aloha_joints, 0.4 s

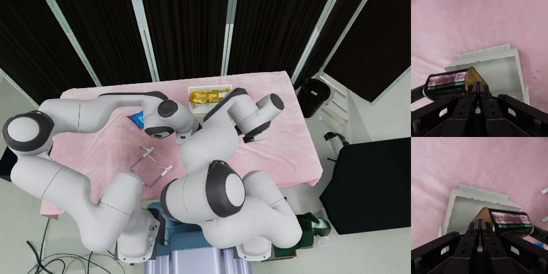R joints 116 47 -111 -159 76 109 64, 360 -168 160, 7 40 -92, -36 87 35, 1. L joints 69 61 -91 -152 81 138 62, 354 -42 162, 13 -39 -91, 23 91 -35, 1. Camera -161 -29 1145, 47 -2 -88, -2 -100 1
[1.196, 1.071, -1.583, -2.660, 1.416, 2.414, 1.085, 0.02, 2.022, 0.820, -1.937, -2.775, 1.325, 1.898, 1.118, 0.02]

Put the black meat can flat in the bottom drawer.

[1.219, 1.087, -1.588, -2.669, 1.404, 2.416, 1.112, 0.00, 2.057, 0.825, -1.927, -2.769, 1.352, 1.896, 1.154, 0.00]
